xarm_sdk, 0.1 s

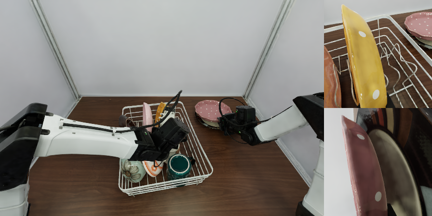R 469 -299 44, 85 21 -48, -47 -13 -88, 17. L 319 -21 131, 86 -17 -48, -22 -97 -4, 17. Camera -87 5 582, 77 0 -63, 0 -100 0
right.set_servo_cartesian([468.5, -298.5, 44.0, -118.9, -0.7, -75.6])
right.set_gripper_position(159)
left.set_servo_cartesian([318.9, -21.5, 131.2, -175.5, -61.1, -16.7])
left.set_gripper_position(151)

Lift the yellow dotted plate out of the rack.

right.set_gripper_position(0)
left.set_servo_cartesian([321.9, -19.3, 142.8, -182.7, -63.3, -10.1])
left.set_gripper_position(0)
